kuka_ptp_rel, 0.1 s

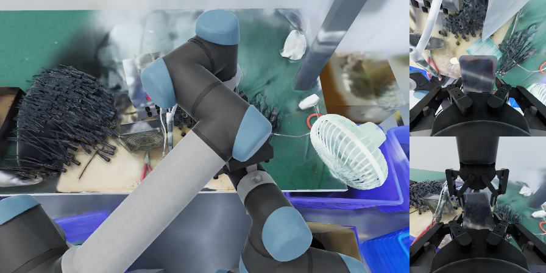R joints -194 -132 129 -141 -64 -18, 394 -97 165, 81 26 -53, 31 -95 0, 77. L joints -226 -78 61 -69 -99 -66, 447 -79 157, -17 -6 -98, 34 -94 0, 85. Camera 142 -37 748, 42 0 -91, -1 -100 0

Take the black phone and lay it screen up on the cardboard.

R: GRIP(67.6)
L: PTP_REL {A1 -0.02, A2 0.01, A3 -0.19, A4 0.17, A5 0.00, A6 -0.03}
L: GRIP(83.2)
